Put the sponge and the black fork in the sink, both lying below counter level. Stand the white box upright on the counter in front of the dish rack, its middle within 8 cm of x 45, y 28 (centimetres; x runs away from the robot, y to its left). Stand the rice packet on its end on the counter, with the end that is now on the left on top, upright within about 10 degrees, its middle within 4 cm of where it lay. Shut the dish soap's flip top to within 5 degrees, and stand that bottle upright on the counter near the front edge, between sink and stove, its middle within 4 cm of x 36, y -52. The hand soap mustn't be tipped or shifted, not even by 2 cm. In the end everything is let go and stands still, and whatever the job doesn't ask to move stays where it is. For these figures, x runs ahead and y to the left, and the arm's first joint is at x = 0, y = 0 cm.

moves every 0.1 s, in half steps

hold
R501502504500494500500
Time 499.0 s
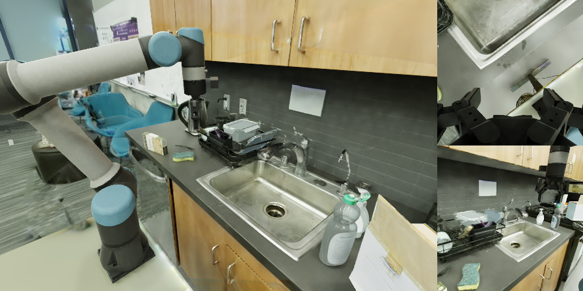C524 R481562435502600500502500400085

R503504512500486500500
R505508519500474500500
R507512527498464499500
R507518537498452499500
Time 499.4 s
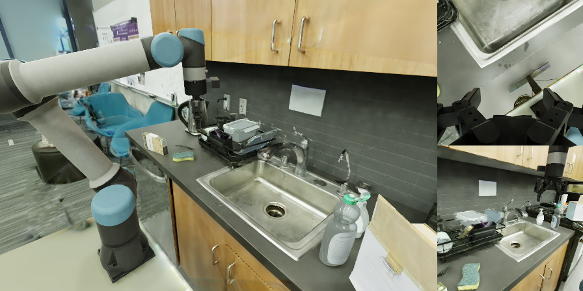C524 R481563437502600500511500401085

R509522545498442499500
R507526554496432499500
R507532560496424499500
R505536569493414498500
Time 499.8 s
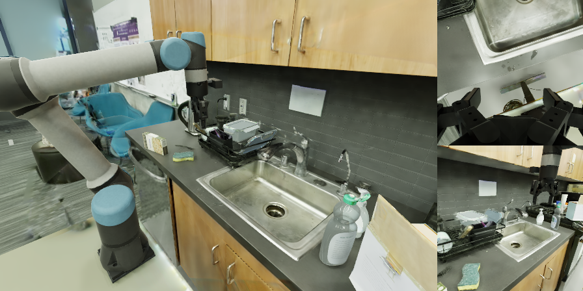C524 R482565443503600499536498407085

R502542576493406498500
R499546585493400498500
R494550592493392498500
R487554598491388498500
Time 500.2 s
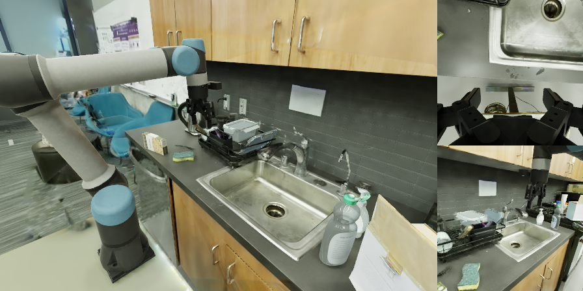C524 R483569453506600499570495429085

R481556604491382498500
R473560608491378498500
R468564611489376497500
R460566613489374497500
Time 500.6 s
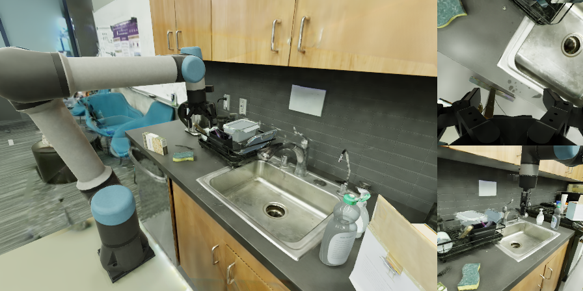C524 R480576466508600499596492472085

R452570615489372497500
R444572615489370497500
R436572615487370497500
R429574613486370495500
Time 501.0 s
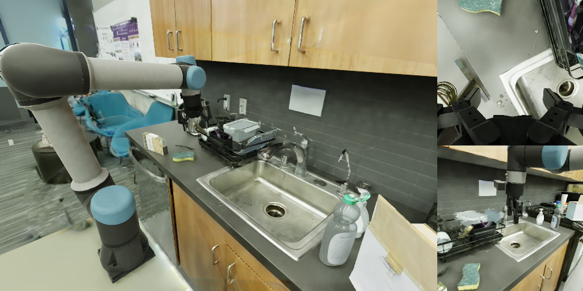C524 R475583480510599499596490525085

R422574608486372495500
R417576605486374495500
R414574600486378495500
R410574593486380495500
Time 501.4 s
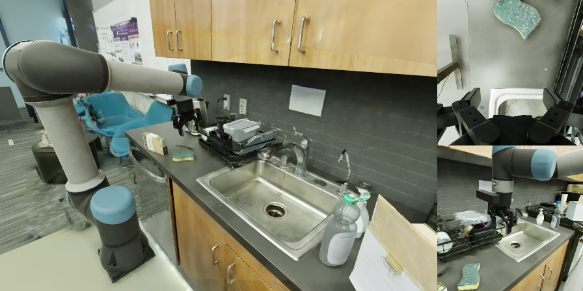C524 R467590492513599500574490566085

R406572587486386495500
R406570579486390495500
R407568573488396495500
R409566564488402495500
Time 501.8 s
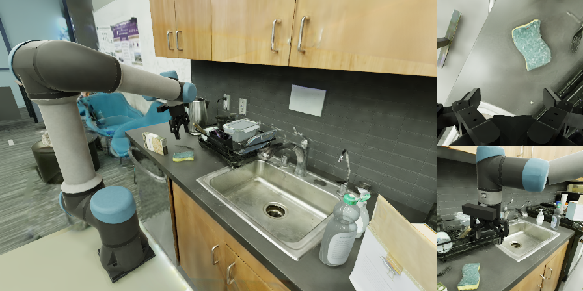C524 R455599504515599502531493595085

R413562557488410495500
R418558549490418494500
R424552542490428494500
R433546535491436496500
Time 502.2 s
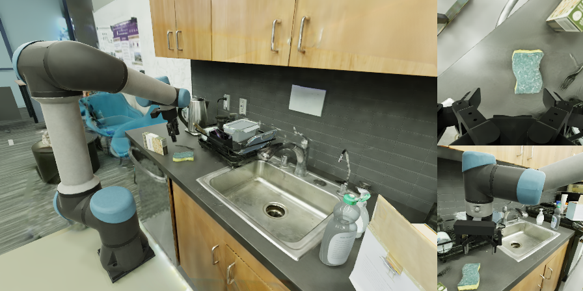C524 R446604510516599504499496600085

R443540527493446496500
R453534520493458498500
R466526513495470497500
R477520506496482499500
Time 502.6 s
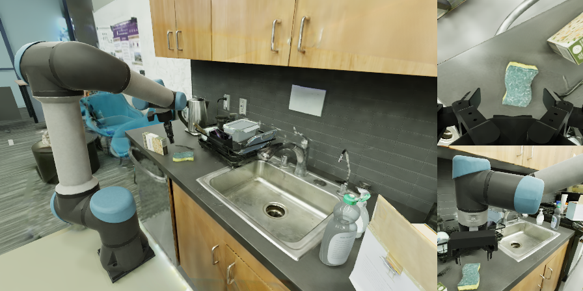C524 R439608514517598505477499597085

R486514501498490499500
R491512498498494500500
R495510497
R497508497
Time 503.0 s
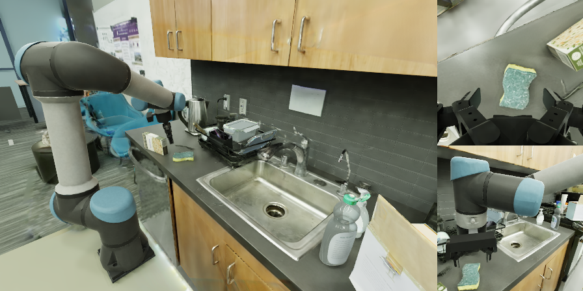C524 R438609514517598505474499597085

R497508497
R497506497
hold
hold
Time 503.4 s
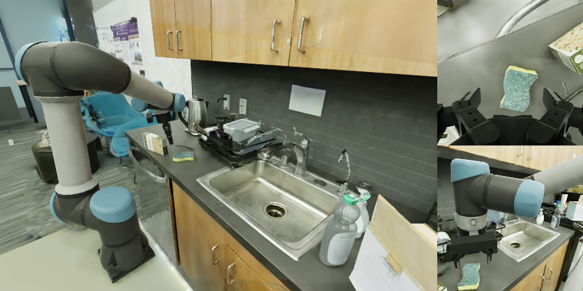C524 R438610514517598505474500596085

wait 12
R523526517
R561582545500502498500
R580612554
R572602548
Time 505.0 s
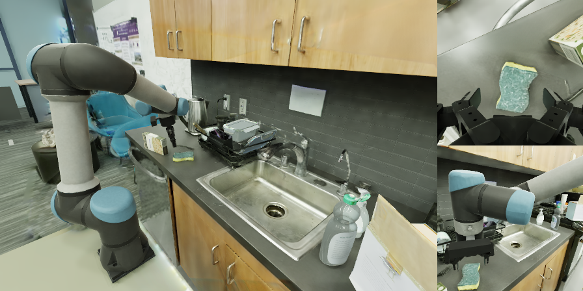C524 R442617517517598505474500597085

R553574532
R532544519
R518522508
R509512504
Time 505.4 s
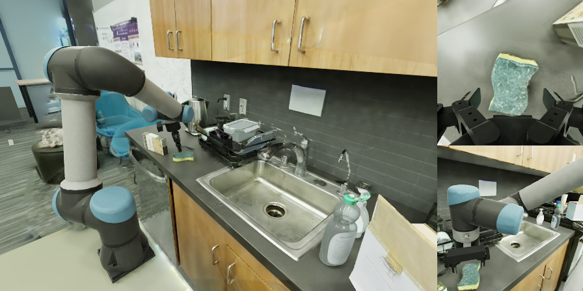C524 R447624520517598504475500597085

R507506502
R504504501
hold
hold
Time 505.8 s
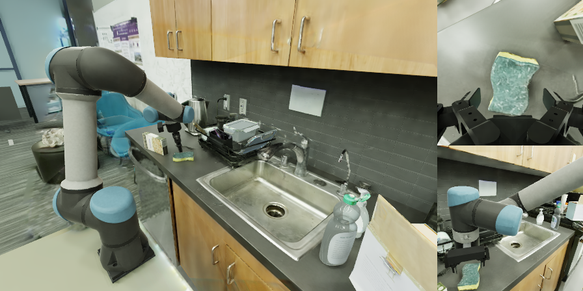C524 R448625521517598504475500597085

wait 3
R500508500
R502516500
R502526501
R504534499
R504538499
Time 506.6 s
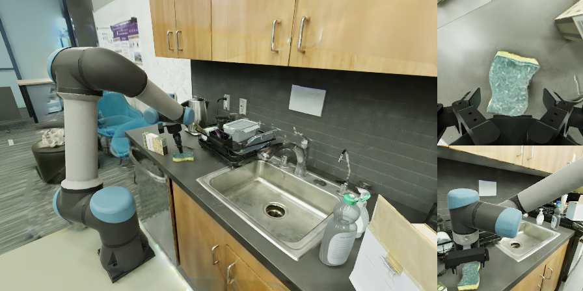C524 R448627521518598505475500597085

R503540497
R503542497
R503544497
R503540497
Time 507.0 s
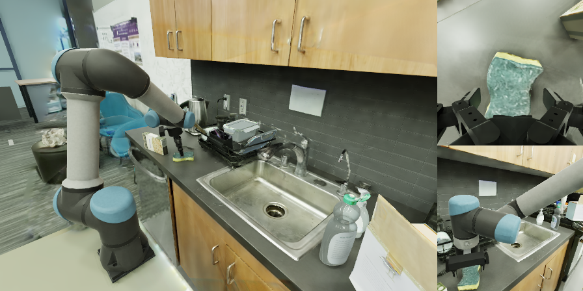C524 R449631521518598505475500597085

R503534497
R501526498
R501518498
R501512498499500502460
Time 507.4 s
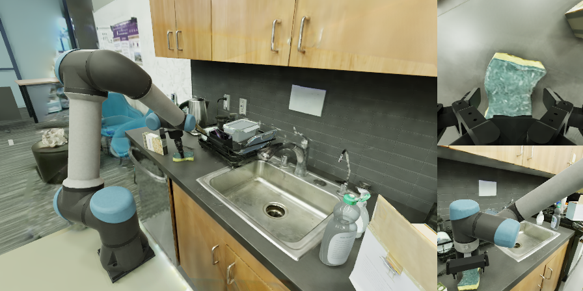C524 R450634521518598505475500597085

R501508496499500502460
R501506496499500502460
R499504496
R500504498500500500460
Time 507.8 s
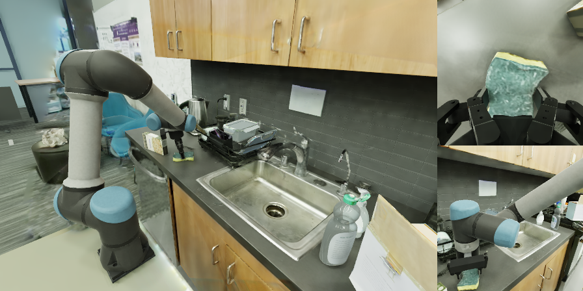C524 R450634521517598504475500597058

R500504498500500500460
R503478489502502500460
R507452480502504500460
R524426447508508498460
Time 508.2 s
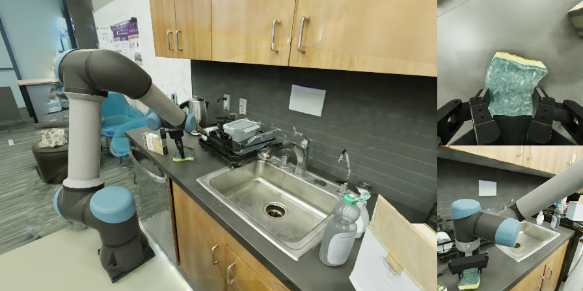C524 R450633520517598505475500597056

R538406414514514497490
R552394386519518495490
R560390368523520492490
R548414395519516493490
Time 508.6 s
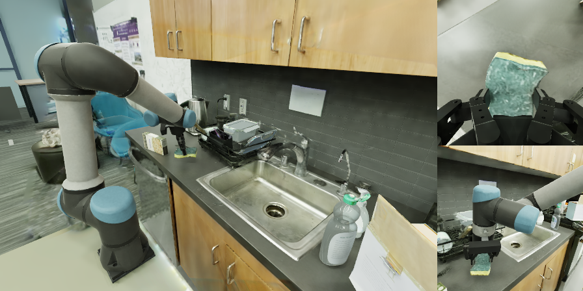C524 R456621508519598510482494598056

R549414391519518493490
R550412387521518493490
R557404374523520492490
R561396363525522492490
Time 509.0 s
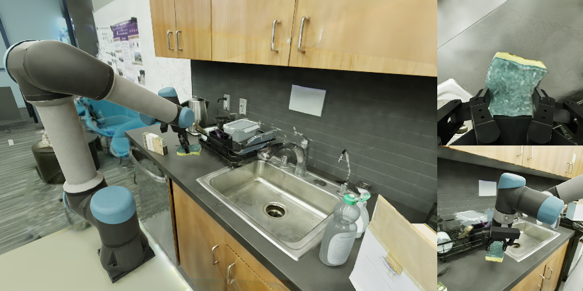C524 R462611494523596516489486598056

R548418393519518493490
R549416389521518493490
R549414385521520493490
R554406371523522492490
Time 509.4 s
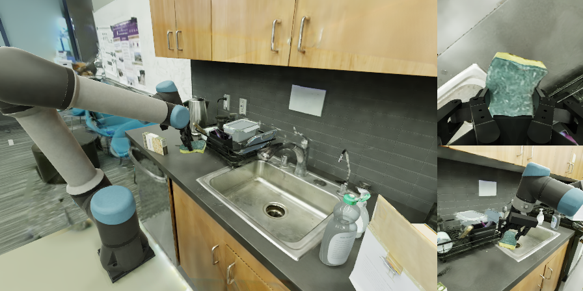C524 R468602482526594521495479598056

R560398361525524492490
R545420390521518493490
R545418390521518493490
R546416387521518493490
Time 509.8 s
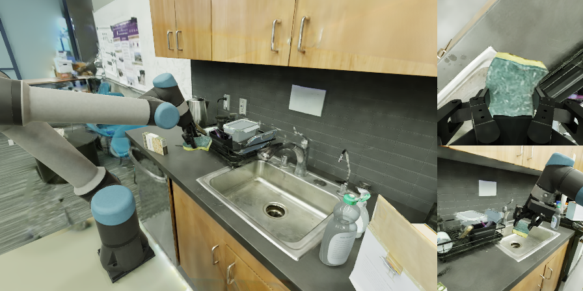C524 R475591467531591527503470595056

R544422394519518493490
R540428403517516494490
R528448431513512495490
R516466457510508498490
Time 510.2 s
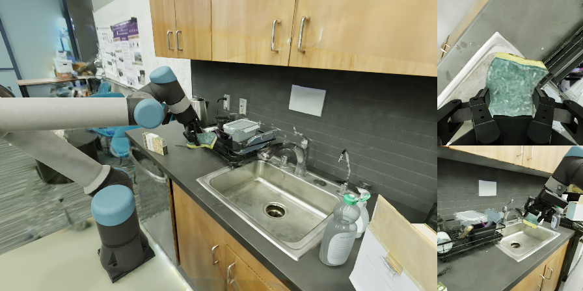C524 R481582454536588532510462592056

R508480475506504499490
R501490489
R500494494
R500496498
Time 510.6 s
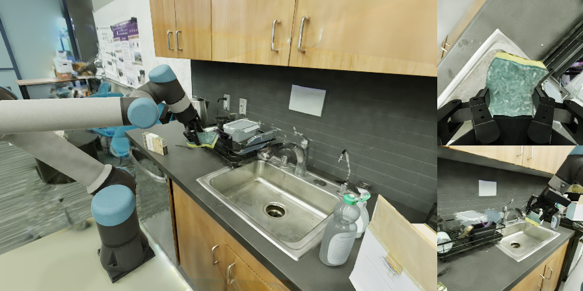C524 R482580452536587533511461591056

hold
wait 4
R505502503
R523510509
R549522517
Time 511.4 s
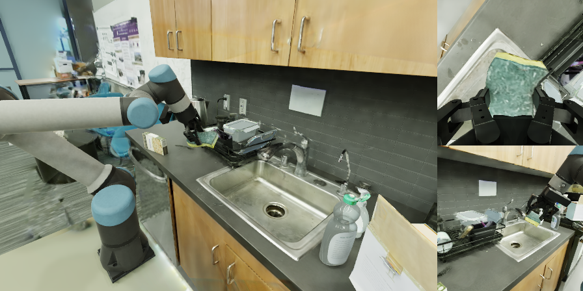C524 R482580452536587534511460591056

R582538525
R616558535
R644582540
R666608545
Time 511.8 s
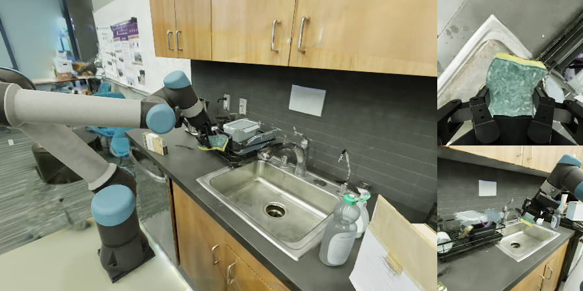C524 R494587456536587533511461591056

R678636546
R682664545
R679688540
R635652528
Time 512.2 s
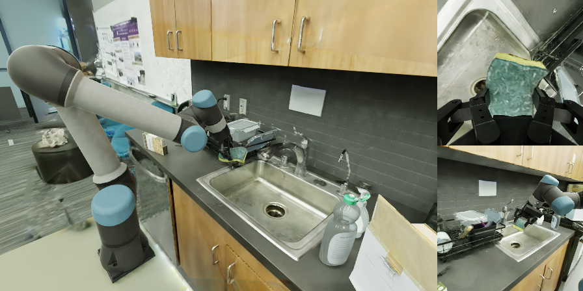C524 R516605461536587533511461591056

R623666523
R612680517
R604702513
R595716507
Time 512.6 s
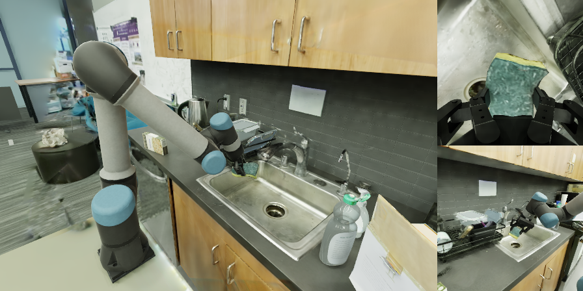C524 R529626464536587533511461591056

R577718501
R557706498
R540682494
R525650494
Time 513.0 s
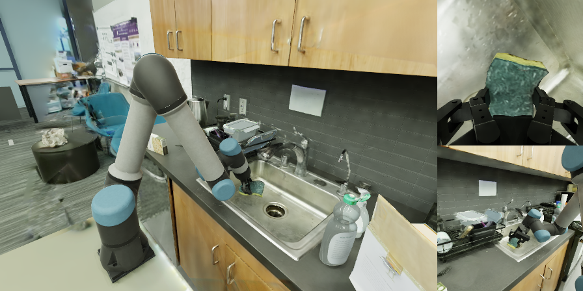C524 R537651464536587533511461591056

R516612492
R509572496
R507542496
R506522499
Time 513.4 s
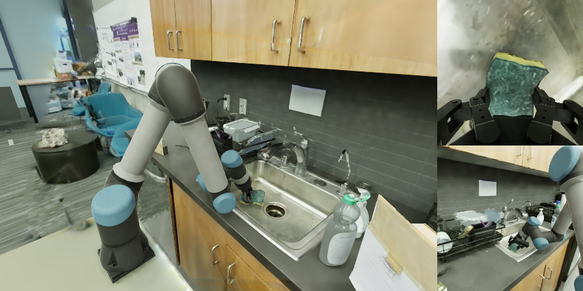C524 R538661463536587533511461591056

R504510499
R504504499
R504502499
R504502499
hold
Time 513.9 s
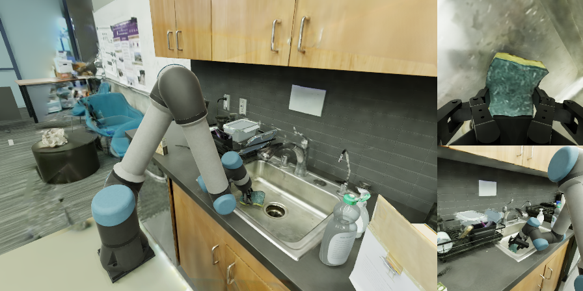C524 R538662463536587533511460591056

hold
hold
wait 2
R498498500500500500515
R498498500500500500515
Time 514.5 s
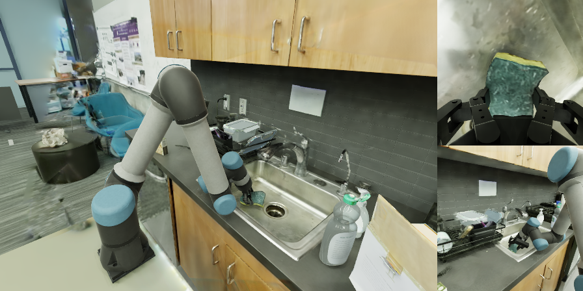C524 R539662463536587533511460591056

R498498500500500500515
R500496500500500500515
R485474498500500500514
R472452495
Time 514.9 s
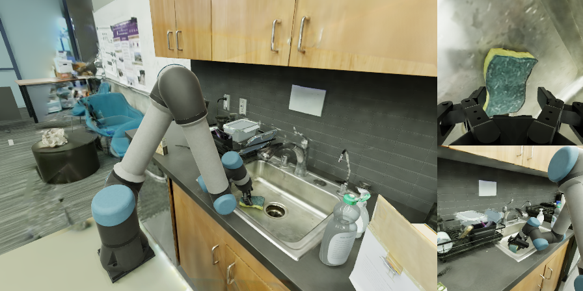C524 R538661463537587534511460591070

R435428498
R403410501
R378402516498504500500
R361398529496506501500
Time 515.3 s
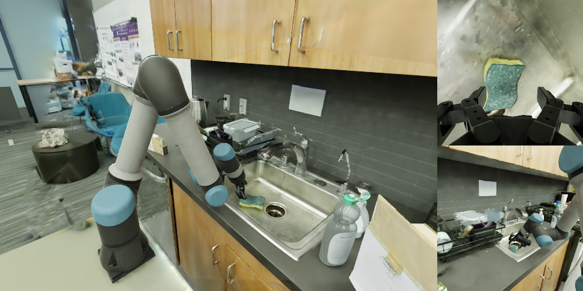C524 R531653463537587534511460591070

R354396543492510502500
R387422536494508501500
R387422543492510502500
R385420549492510502500
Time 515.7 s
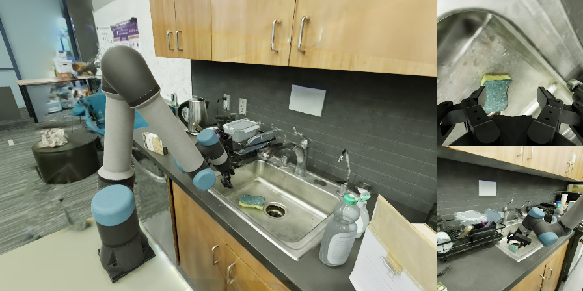C524 R514640468537588530514463592070

R375412560490512502500
R367404568490514502500
R396424553492512502500
R394422555492514502500
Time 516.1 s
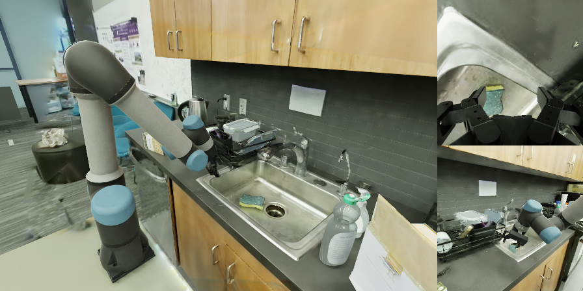C524 R501631475537589525519466592070

R391418560490514502500
R381410569490516502500
R373402577488516503500
R400420560492512502500
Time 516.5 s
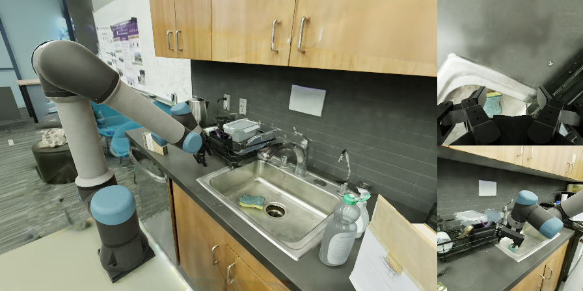C524 R486620484537591518526471592070

R398418561490514502500
R394416564490514502500
R384408572490516502500
R376400581488518501500
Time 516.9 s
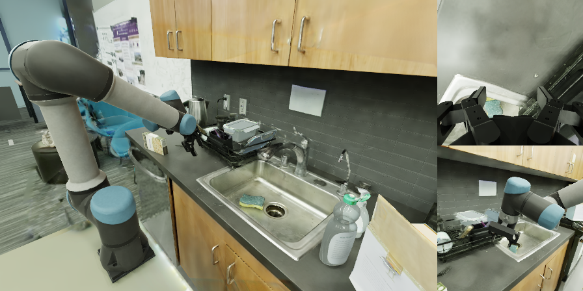C524 R474611491537592512532475591070

R402420564492514500500
R399418564490514500500
R395418567490514500500
R385410576488516503500
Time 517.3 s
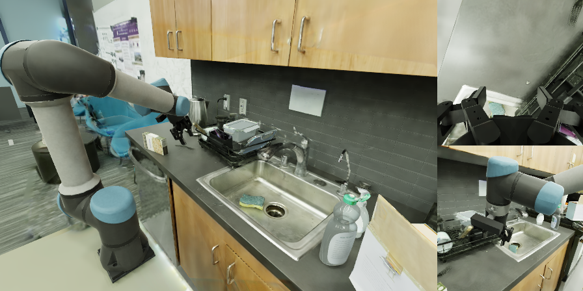C524 R461600500537593506538479590070

R376404582488518503500
R371400586486520503500
R401422566490514502500
R399422566490516502500
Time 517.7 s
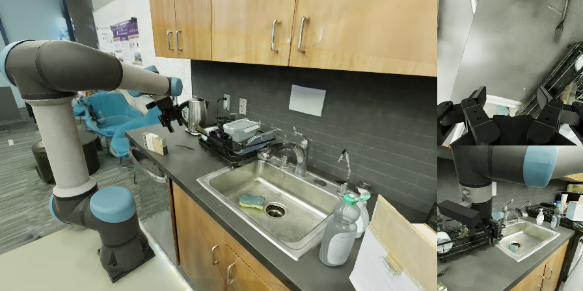C524 R448590508536593500544483588070

R396420569488516503500
R387412578488518503500
R377404586486518503500
R372400590486518501500
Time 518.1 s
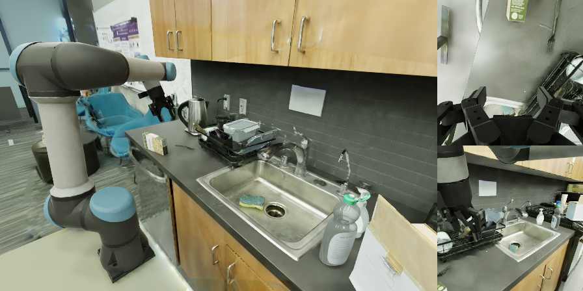C524 R434579518534594493551488585070

R400424568490514500500
R398424569488514503500
R396422571488516503500
R386414578488518503500
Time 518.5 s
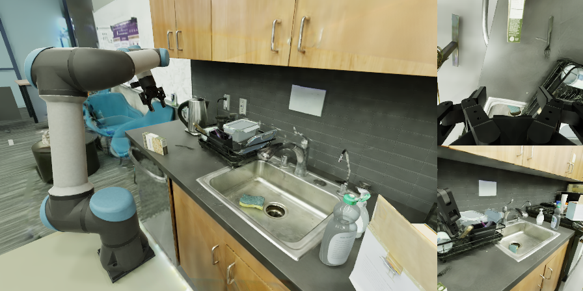C524 R422568527533594486556493582070

R379408584486520503500
R373406587486520503500
R389418575488516503500
R404432563490514502500
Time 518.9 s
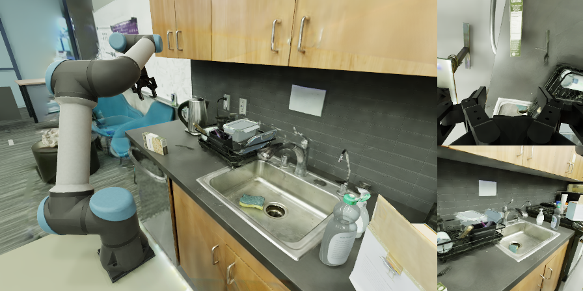C524 R408557538530593479563498578070

R432456542492510502500
R457476525494506501500
R474490513
R485498508
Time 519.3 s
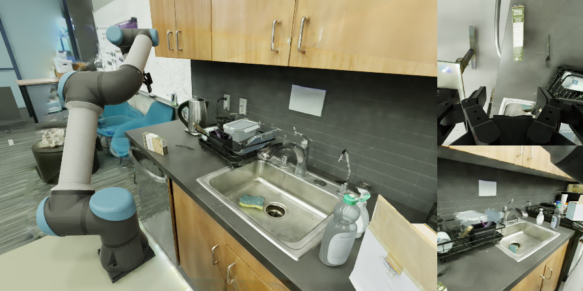C524 R402552542528593476565500576070

R493502504
R495504503
R496504501
R498504500
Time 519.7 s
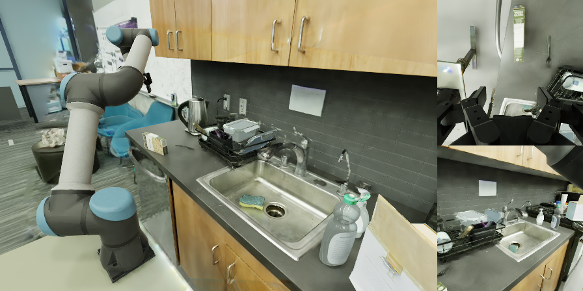C524 R401552542528593475565500576070

hold
hold
hold
hold
hold
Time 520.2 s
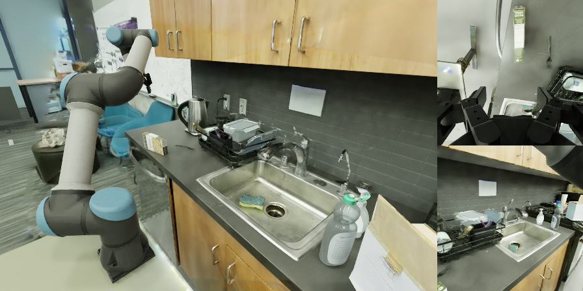C524 R401553542528592475565501576070

hold
R500496500
R500494500
R500496500
R500508506
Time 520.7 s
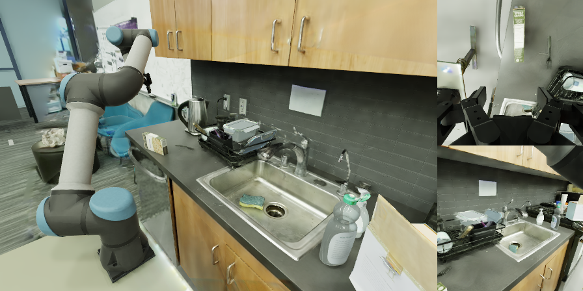C524 R401553542528593475565501576070

R499544521
R496596542502498500500
R492656560500496500500
R489712565500494500500
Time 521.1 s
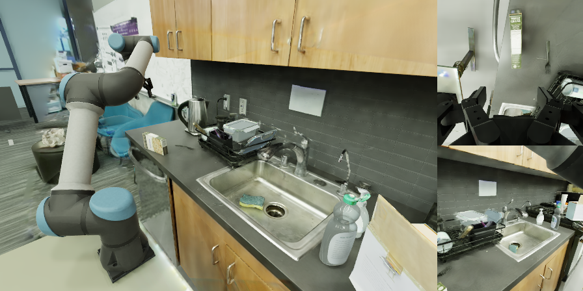C524 R400562547528593475565500576070

R488752559500492500500
R490706542500494500500
R492714525500492500500
R492708508500494500500
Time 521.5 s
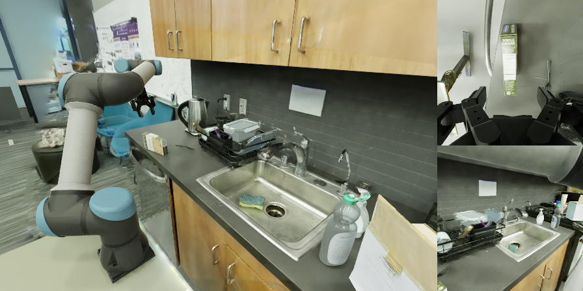C524 R399589553529593476563500578070

R493698496500494500500
R493664489
R495614489
R498568490
